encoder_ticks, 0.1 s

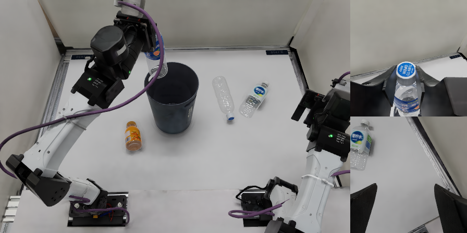R joints -28 44 56 -45 -1 0, 215 -416 257, 75 -39 -54, -46 -89 0, 86. L joints -36 79 94 -10 -18 0, 374 92 492, 95 -32 9, -32 -95 4, 29. Camera -198 19 960, 51 1 -86, -1 -100 -2
1732,2548,2684,1539,2039,2049,86,1634,2952,3121,1935,1846,2043,29

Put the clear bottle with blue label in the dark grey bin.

1732,2548,2684,1539,2039,2049,86,1638,2950,3118,1932,1885,2021,0
